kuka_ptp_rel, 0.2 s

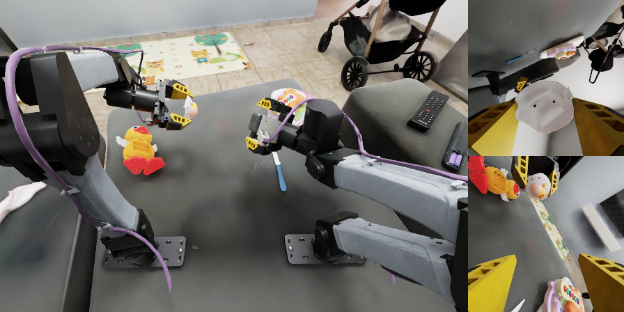R joints 17 61 20 25 -29 -58, 288 -57 178, 66 72 -23, 58 -30 76, 87. L joints 9 101 75 -66 68 -66, 332 130 189, 14 -91 -38, 93 -1 36, 67. Camera -102 14 570, 58 -2 -81, -2 -100 1

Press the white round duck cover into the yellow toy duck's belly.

R: PTP_REL {A1 2.10, A2 10.25, A3 1.62, A4 11.36, A5 -3.60, A6 -3.88}
R: GRIP(87.6)
L: GRIP(62.2)
